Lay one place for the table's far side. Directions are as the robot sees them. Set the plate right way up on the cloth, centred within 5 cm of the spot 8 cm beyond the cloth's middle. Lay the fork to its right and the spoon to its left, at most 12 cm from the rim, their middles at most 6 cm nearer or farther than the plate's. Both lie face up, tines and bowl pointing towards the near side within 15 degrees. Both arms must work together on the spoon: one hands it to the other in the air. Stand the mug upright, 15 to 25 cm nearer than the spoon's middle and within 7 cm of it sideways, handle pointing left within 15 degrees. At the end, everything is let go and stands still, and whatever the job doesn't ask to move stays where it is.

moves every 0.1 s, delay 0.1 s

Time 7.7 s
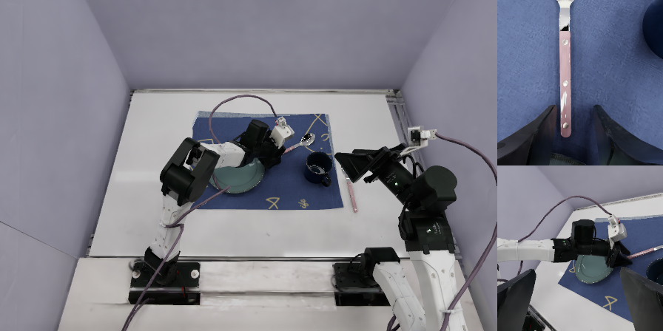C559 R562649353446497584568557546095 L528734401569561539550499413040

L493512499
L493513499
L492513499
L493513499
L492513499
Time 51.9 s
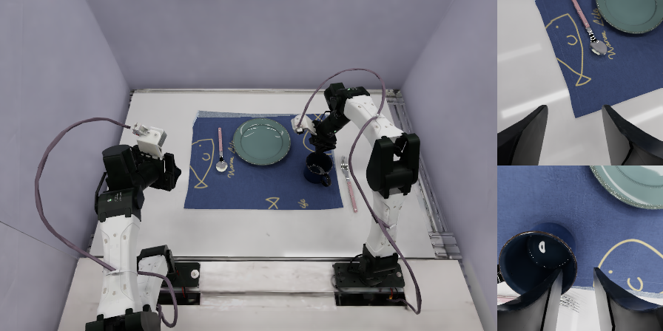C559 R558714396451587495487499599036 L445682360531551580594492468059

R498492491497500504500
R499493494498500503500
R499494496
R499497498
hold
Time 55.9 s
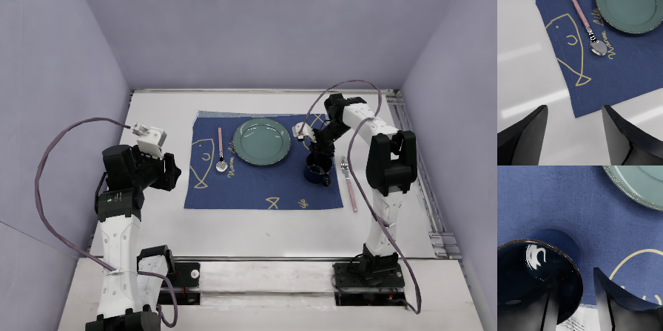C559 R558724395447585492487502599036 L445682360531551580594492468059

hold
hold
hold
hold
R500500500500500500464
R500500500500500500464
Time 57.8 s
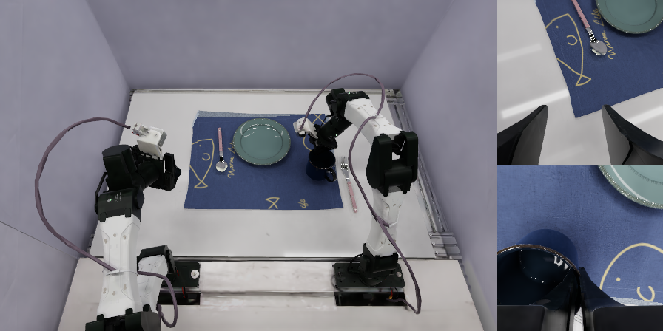C559 R559719395448585491487502599006 L445682360531551580594492468059

R498485502
R498486502
R498490502
R499492500
R499493500
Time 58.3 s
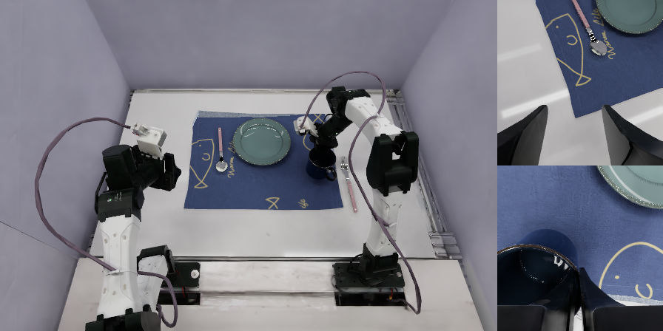C559 R559717396448585491487502599006 L445682360531551580594492468059

R499494501
R499494501
R499495501
R499497501
hold
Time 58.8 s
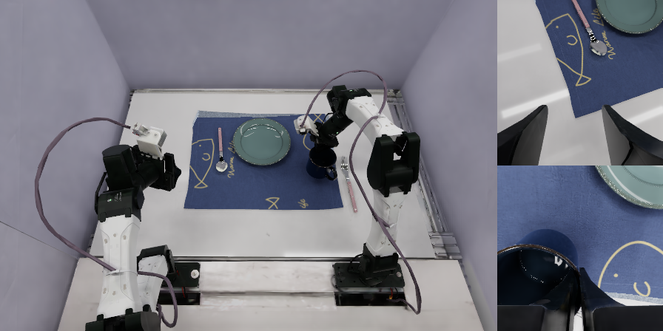C559 R559716396448585492487501599006 L445682360531551580594492468059

hold
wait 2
R489499496500508500496
R480497491500516500496
R472496486499524500496
R467496485499528500496
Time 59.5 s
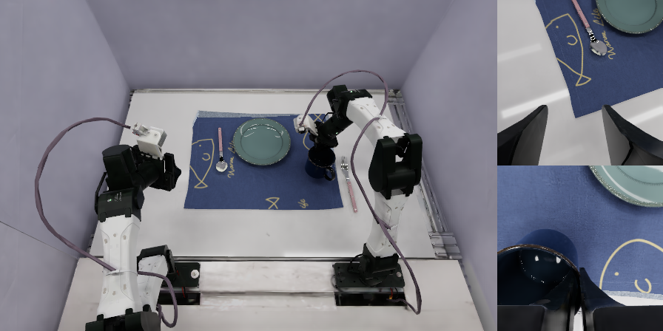C559 R557714394447585497495501600006 L445682360531551580594492468059

R466499487499531500496
R469503492499533499496
R471505494499535499496
R471505495500536499496
R471505496501536499496
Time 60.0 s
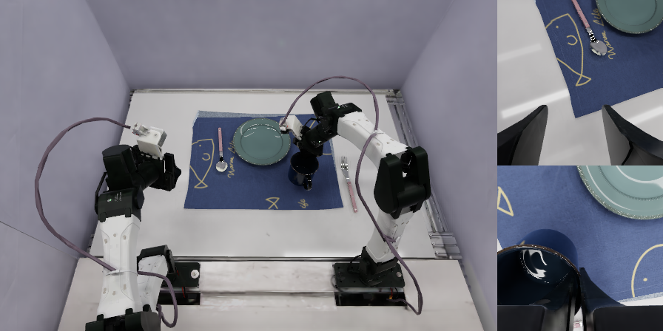C559 R544710386449585511525502597006 L445682360531551580594492468059

R471504496501536499496
R471503498502536500496
R472504498502537500496
R473506497503537500496
R473506497503538500496
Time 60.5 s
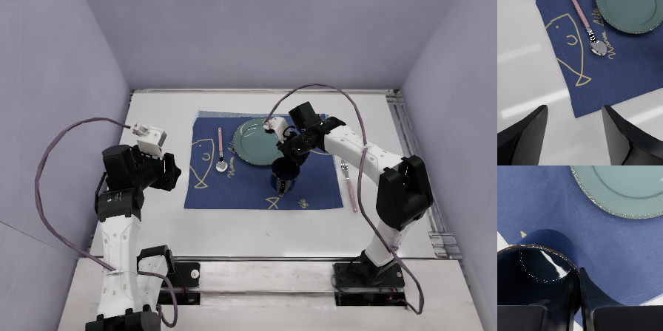C559 R532710380458587526556503583006 L445682360531551580594492468059

R472506497504538500496
R472506498505538501496
R472507499505538501496
R472508501505538501496
R470509502505538501496
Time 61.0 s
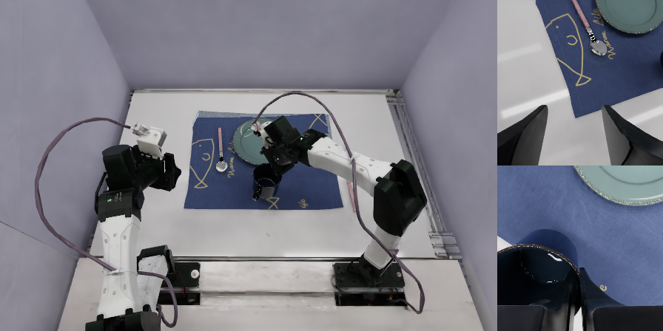C559 R521710373471588538581501558006 L445682360531551580594492468059

R469511503505538500496
R470514501505538499496
R472516499504538498496
R474517498504538498496
R475517497505538497496
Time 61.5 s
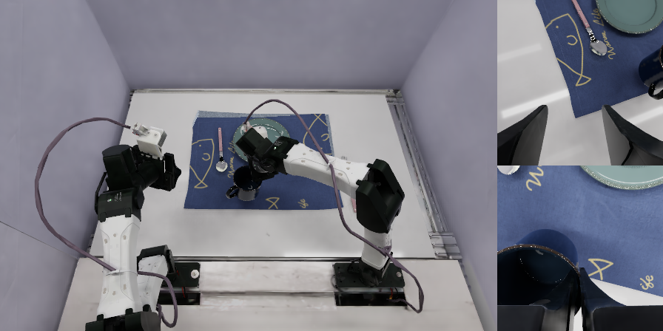C559 R508711369486587547596502526006 L445682360531551580594492468059

R477518496505538497496
R478518496506537496496
R488517499506529496496
R493519501506526495496
R497520502506523495496
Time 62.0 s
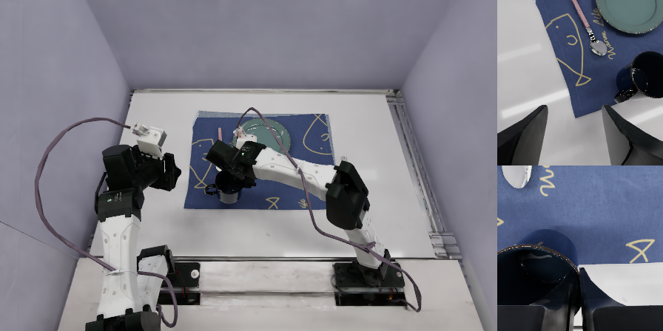C559 R497713364502588547600502492006 L445682360531551580594492468059

R495519504507521495496
R496523505507515495496
R500524505506511494496
R503523507506507494496
R502522510507506495496
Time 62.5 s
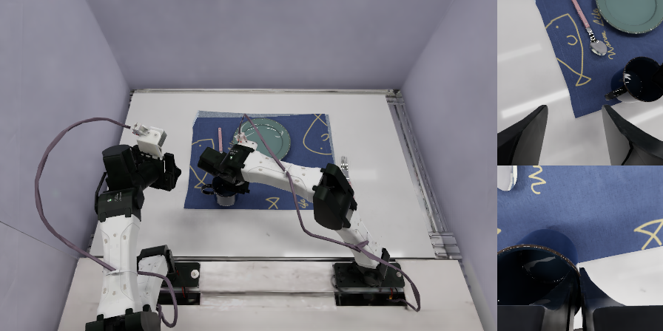C559 R494716361511589545597500475006 L445682360531551580594492468059

R500522511508505496496
R500523510508504495496
R500524510508504495496
R501524510507503495496
R501523509507502495496
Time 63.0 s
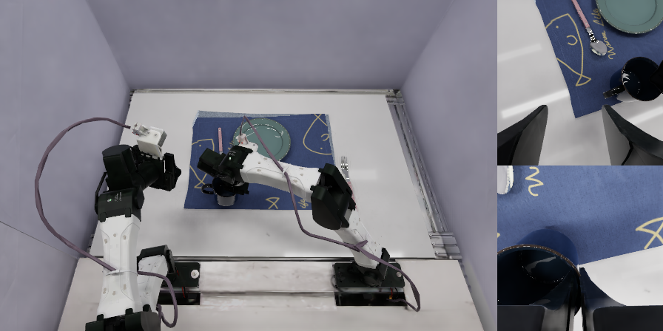C559 R494718362512588545596501472006 L445682360531551580594492468059

R502521509507502495496
R503521509507502494496
R504520509507502494496
R504520509507502494496
R504519508506502494496
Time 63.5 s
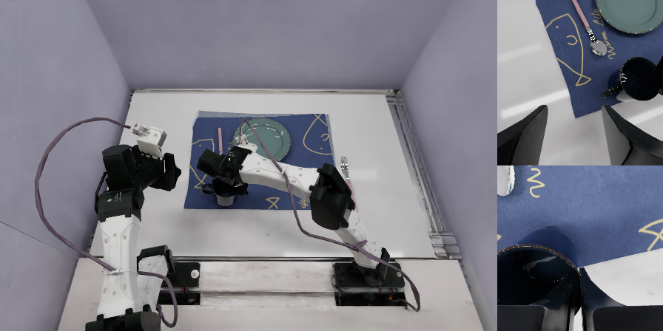C559 R494719362513588546596501472006 L445682360531551580594492468059

R503513506505501495496
R501504505504501498496
R501497504503501500496
R502496503
R502497502
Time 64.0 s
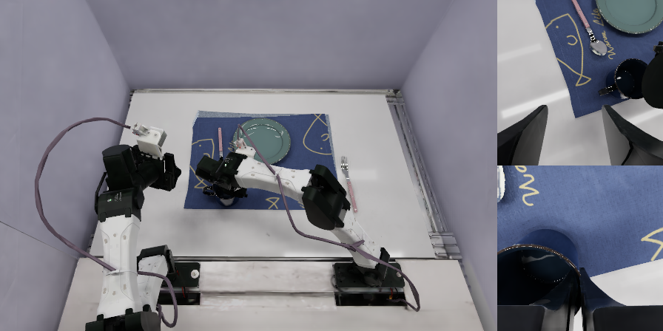C559 R494724364517585550596498471006 L445682360531551580594492468059

R502497501
R502496501
R502496500
R501496500
R501497499
R501497499
R501497499
R501497499
R501497499
R501497499
R501497499
R501497499
R500497499
R500497499
R499498500
R499498500
